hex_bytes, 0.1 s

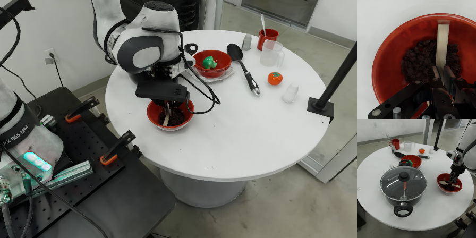R -53 523 496, -2 100 -2, -98 -1 19, 11. Camera 573, -3 75 66, 100 4 0

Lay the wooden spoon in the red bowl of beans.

800800800800800800FFA
